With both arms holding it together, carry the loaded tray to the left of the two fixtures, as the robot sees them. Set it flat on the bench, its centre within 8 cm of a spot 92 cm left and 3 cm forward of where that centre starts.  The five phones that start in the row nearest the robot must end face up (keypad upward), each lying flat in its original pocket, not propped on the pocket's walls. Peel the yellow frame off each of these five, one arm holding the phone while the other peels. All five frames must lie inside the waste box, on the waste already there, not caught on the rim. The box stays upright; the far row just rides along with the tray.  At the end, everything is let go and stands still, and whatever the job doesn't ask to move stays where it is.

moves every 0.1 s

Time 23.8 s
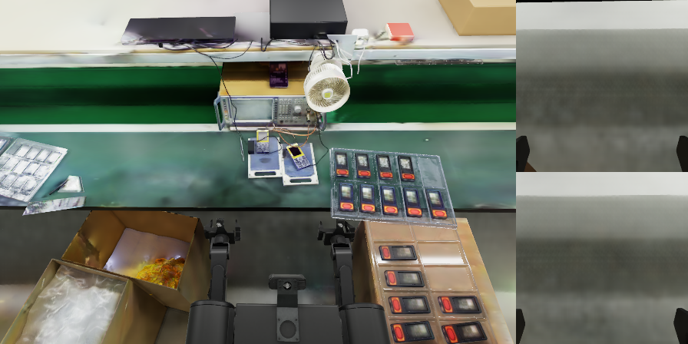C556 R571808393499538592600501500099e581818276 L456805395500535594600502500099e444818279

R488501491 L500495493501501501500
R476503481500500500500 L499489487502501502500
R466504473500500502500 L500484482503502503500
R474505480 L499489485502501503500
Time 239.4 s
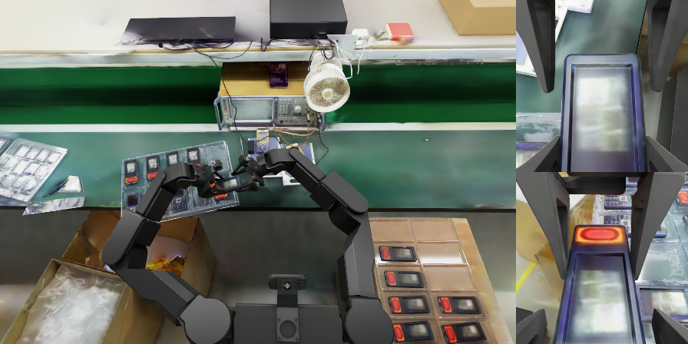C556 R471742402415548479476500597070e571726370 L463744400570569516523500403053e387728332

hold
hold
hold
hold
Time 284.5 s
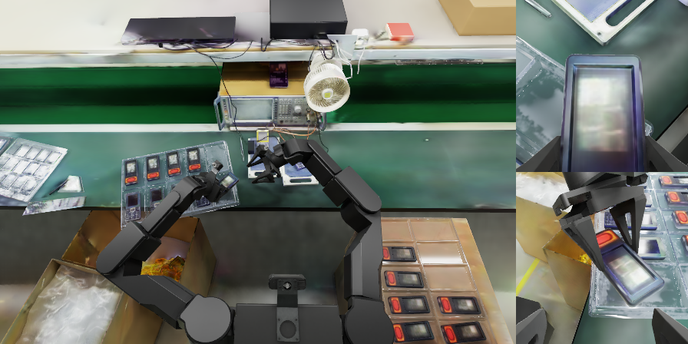C556 R486733406414547478475500597070e580720368 L461753405550573547570498429053e384731326

L489487495502515499490
L488485497502514499490e498502496
R491505497 L488484497502514498490e499502498
R481511495 L492485497502514497490
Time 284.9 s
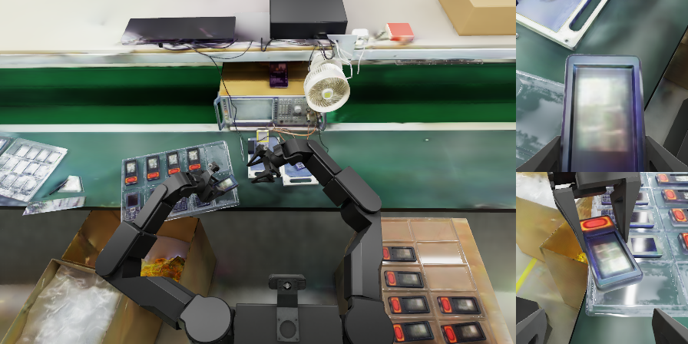C556 R486734407414548481478499597070e579720368 L459749401562571533548499413053e383731325

R475513490 L493491498501513499490
R471513486499497500500 L497488499501512498490
R473509485499496500500 L499488500502509498490
R482504489 L498488503503504499490
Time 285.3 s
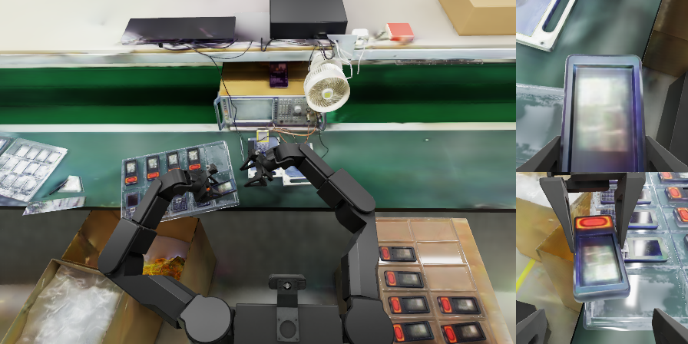C556 R479738405415548480477500597070e576723369 L458749399567571522534498406053e384732327

R486504492 L502487503502503499490
R486506493 L506486502502504499490
R484506491 L508487502502504499490
R483505490 L506488502502503500490
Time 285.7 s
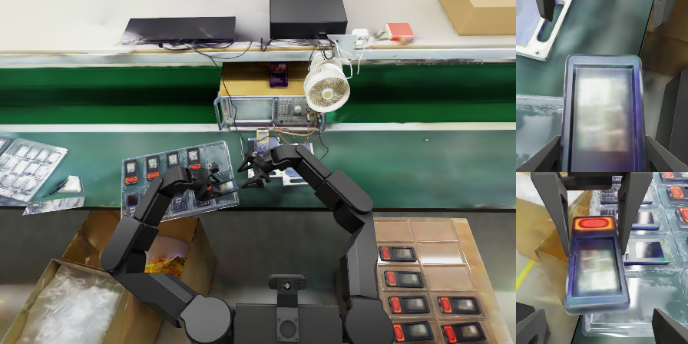C556 R477740405415548480477500597070e574724369 L460747399569570519528498404053e386731330

R485504491 L506489502502503500490
R485504491 L507489501502503499490e503488505
R484504490 L506490501501503499490e503487505
R487503491 L501492501
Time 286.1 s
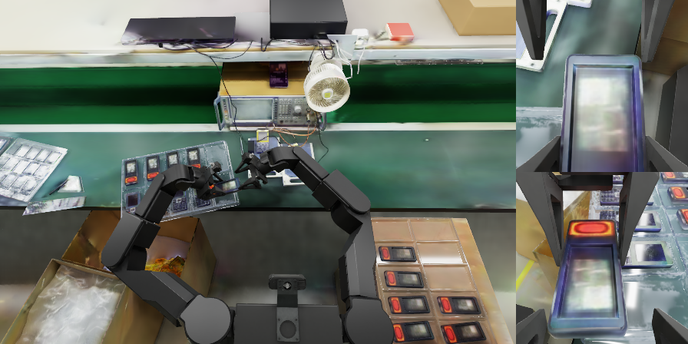C556 R474741404415548480477500597070e573724370 L462745399570570517524499403053e387729331

R490502492 L500494502
R492501493 L501495501
R492501494 L501495501
R492501493 L500494501
R492501494 L500494501
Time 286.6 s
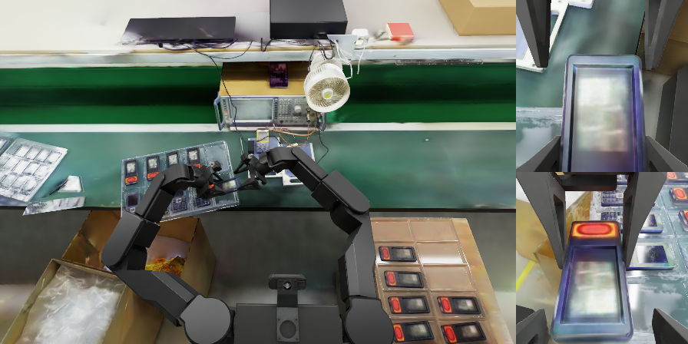C556 R473741404415548480477500597070e572725370 L462745400570570517524499403053e387729332

R494501495 L500495501
R496500497 L500498500
R498500499
hold
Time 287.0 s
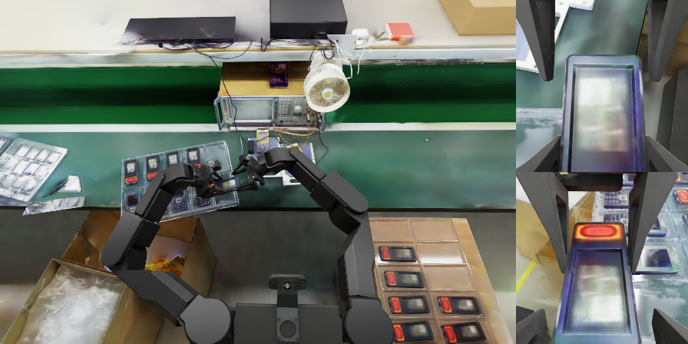C556 R472741403415548479476500597070e571725370 L462744400570569517524499403053e387728332

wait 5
L502498501
L505496502
R500500500500500500473 L505497502
R501500500500500500473 L502500501
R501500500500500500485
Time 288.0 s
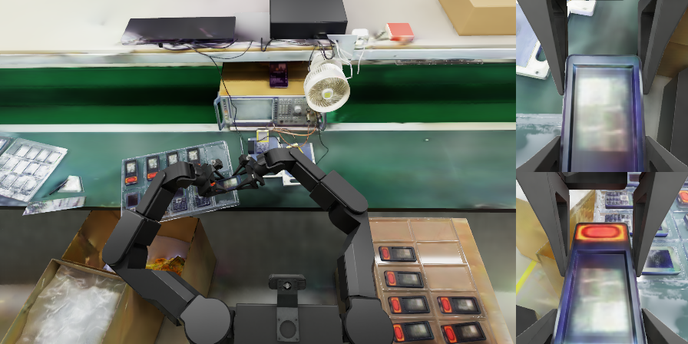C556 R472741402415548478475500597053e571725370 L464743400570569517524500403053e388728333

R500500500500501500490
R500500500500500500490
R501500500500500501490
L500501500500500501514
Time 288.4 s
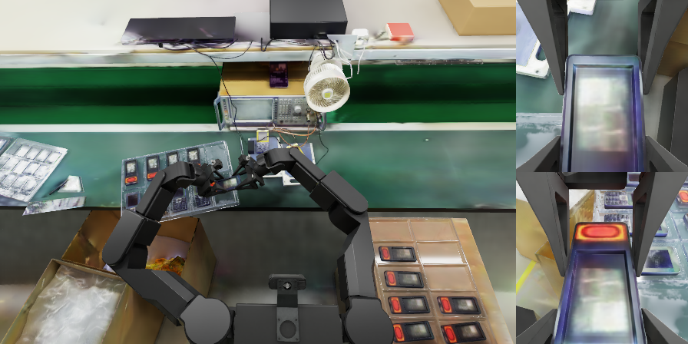C556 R471742402415548479476500597053e571725370 L463743400570570517524500403054e388728333

L500501500500500500512
R502498501 L501500499501500500509
R502498501
R501498501
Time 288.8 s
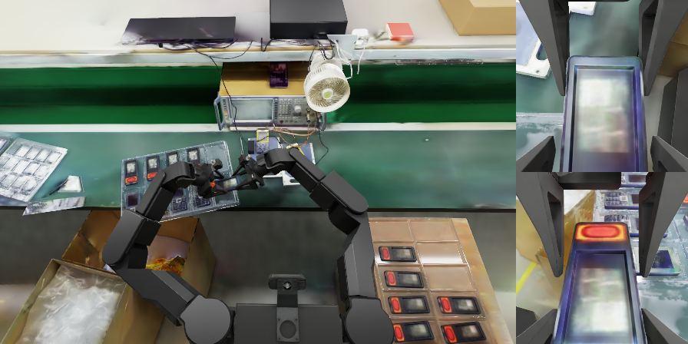C556 R471742402415547479476500597053e571726370 L463743400570569517524500403064e387727332

hold
L490491497
L481481494
L475472495
L471473498
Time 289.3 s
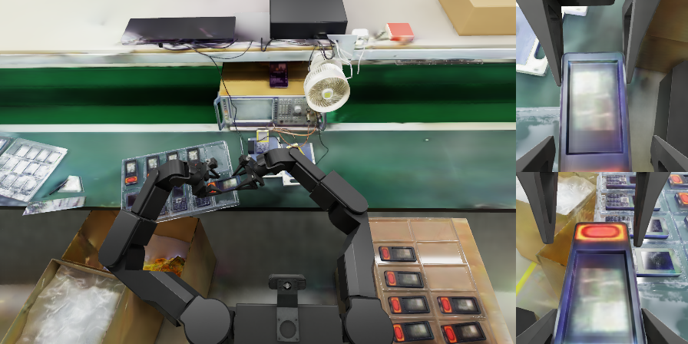C556 R471741402415547478475500597053e571726370 L459737397570570515521500402064e386725330

L478483501500497499500e494481488
R501500500519490504490 L488492502e497483493
R501501500538479510490 L491498503
R495490503538477515490 L494500502
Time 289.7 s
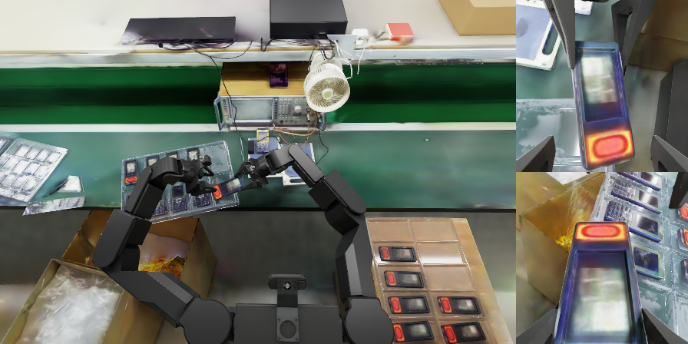C556 R474744404417552482459464584053e571727370 L456734397570570516522500402064e385720328

R490487497538474517490 L495500502
R493491493546469517490 L495499502
R499493488556465514490e523474498 L495499502e499490495
R510500485556467507490 L495499501e499488495
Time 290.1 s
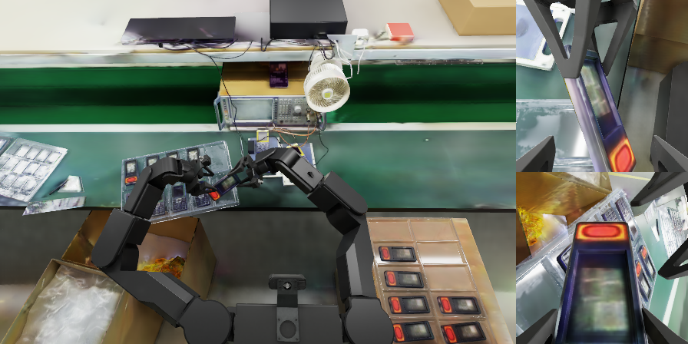C556 R470740404413544479452416524053e572726370 L455734398570570516523500403064e385719328

R508503490547474507490 L495498500
R503508495543476508490
R503506495542475509490
R504508500541478509490 L505503501
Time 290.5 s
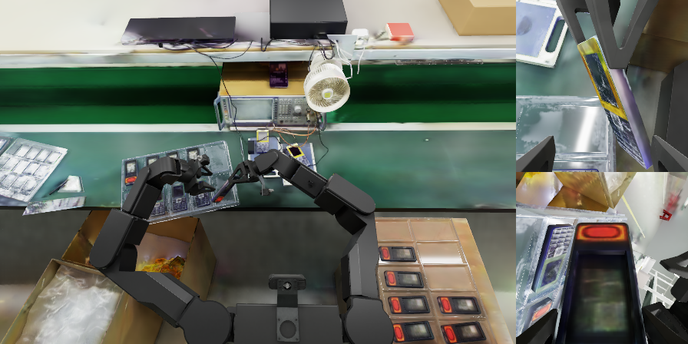C556 R470738401414547478471422445053e577725369 L454733398570569517523500403064e385718327

R505511502540478510490 L508507502500500498500
R505510505540479510490 L511509501501500498500
R504509509539480510490 L513512500501501499500
R501506508520490506490 L511511497
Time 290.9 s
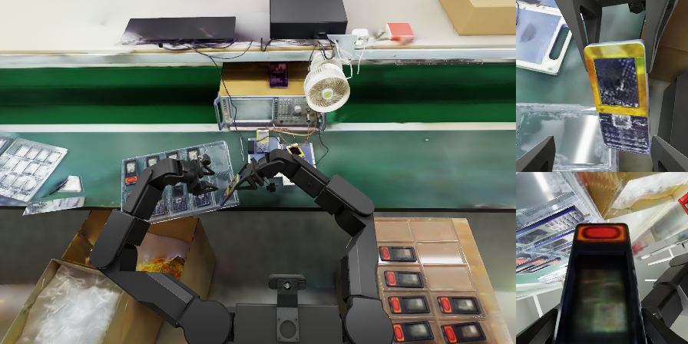C556 R473741401415548479504466406053e576728369 L456735399572566519525500403064e385719327

R496504506517491505490 L511508497
R496502500527484508490 L512506498501502499500
R494500503524487508490 L513507497
R496499505511495504490 L513508498
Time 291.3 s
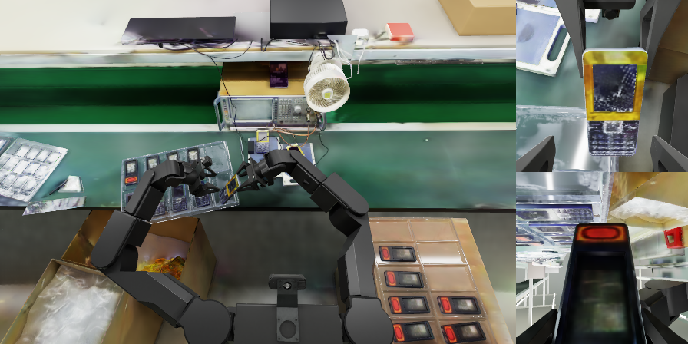C556 R473742402415549479524500403053e572728370 L458737400573565519526500403064e385720328

R497497504 L514506498501502499500
R496498500 L516506498501503499500
R496498498 L513507496500503500500
R496498498 L512504497
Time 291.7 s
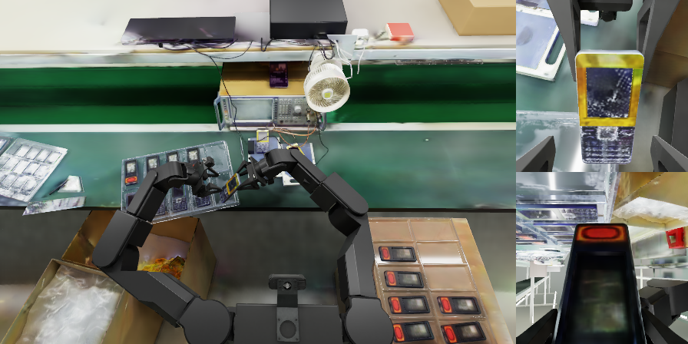C556 R473742403415548479524500403053e572728370 L460738400574564519526499403064e385721328

R496498498 L509503497
R496498498 L509502497501503501500
R497499499 L509502497501503501500
L509502497
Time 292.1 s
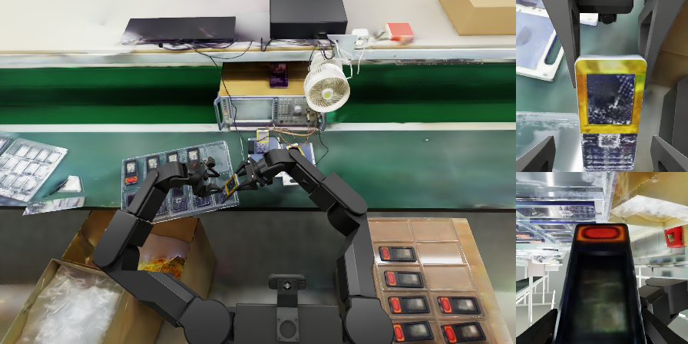C556 R472742402415548479524500403053e571728370 L461739400574564519525500403064e385721329

L507501497
L503501499
hold
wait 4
L505505501
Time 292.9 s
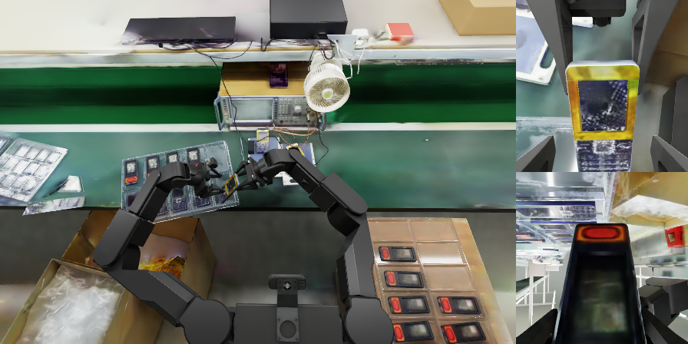C556 R472742402415548479524500403053e571728370 L462739400574565519524500403064e386721330

L509508502
L511510501
L507505500
L505504500
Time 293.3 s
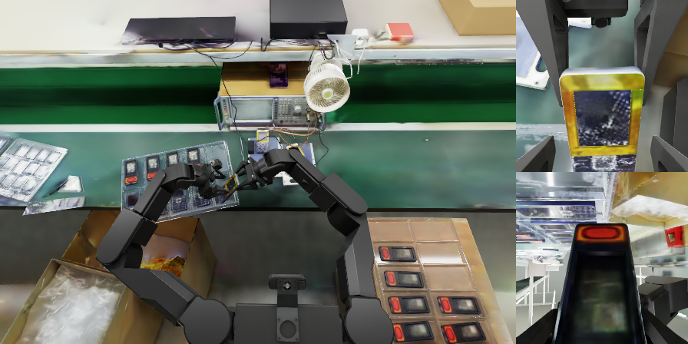C556 R472742402415548479524500403053e571728370 L465742400574565518523500403064e387722331

L505504501
L506505500
L507505500
L506505500
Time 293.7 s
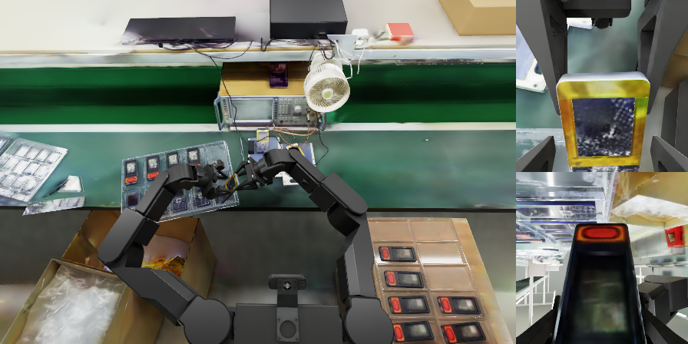C556 R472742402415548479524500403053e571728370 L467744401574565518524500403064e387723332

L505504500
L503502500
hold
hold
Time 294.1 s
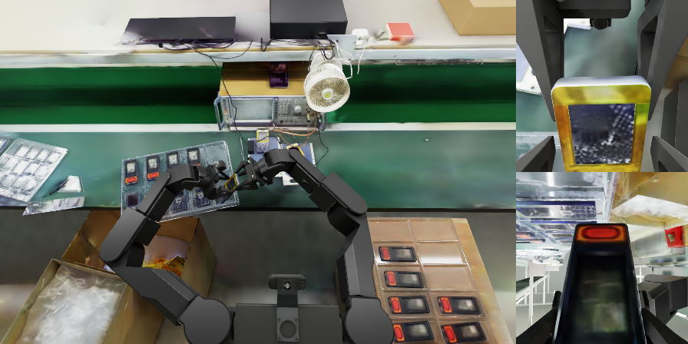C556 R472742402415548479524500403053e571728370 L468744401574565518523500403064e388723333

hold
L500501500500500500495
L500501500500500500495
L500501499500500500495
L500500499500500500495
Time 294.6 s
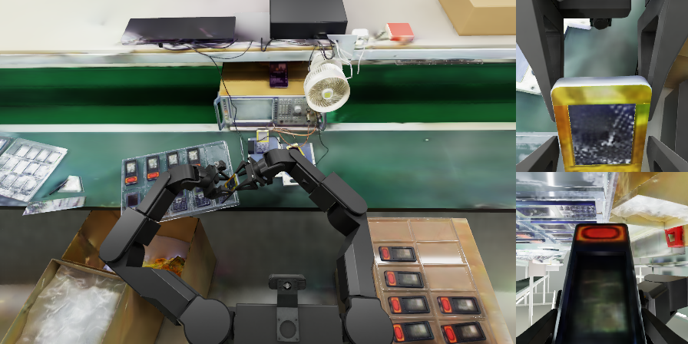C556 R472742402415548479524500403053e571728370 L468744401574565518523500403057e388723333

L500500500500500500495
L499500500500500500495
L499500500500500500495
L499500500500500500495
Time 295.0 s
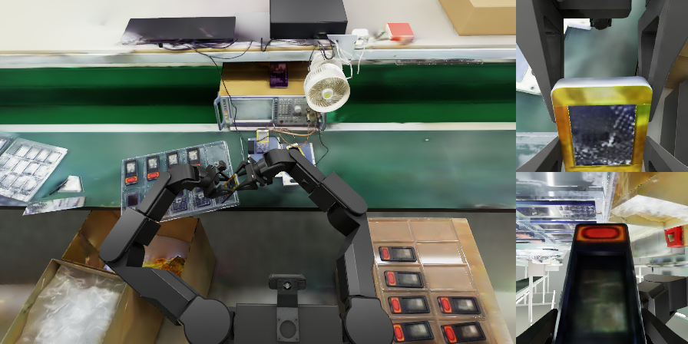C556 R472742402415548479524500403053e571728370 L468744401574565518524500403053e388723333

L499500500500500500495
L499500500500500500495
L499499500500500500509
L498498500
